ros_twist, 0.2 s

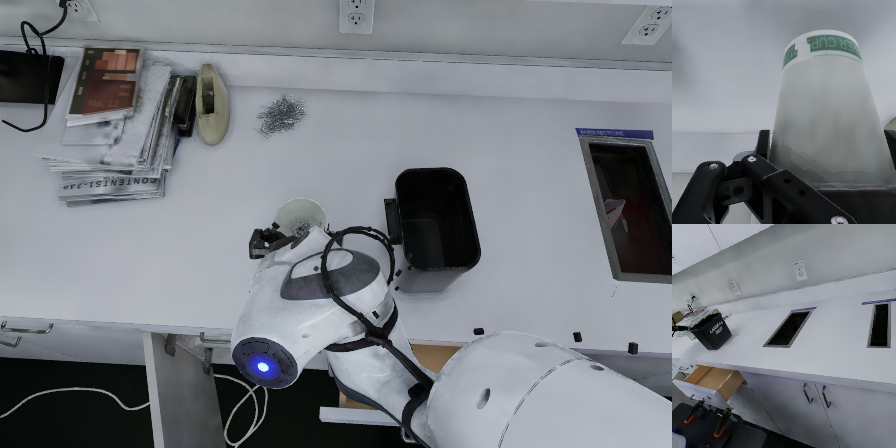R 560 458 124, 76 -4 -65, 5 100 0, 82. Camera 227 397 792, 45 0 -89, 1 -100 0

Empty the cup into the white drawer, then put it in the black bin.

twist: {linear: {x: -0.089, y: -0.093, z: -0.009}, angular: {x: -0.30, y: 0.06, z: -0.13}}
gripper: {position: 0.082}
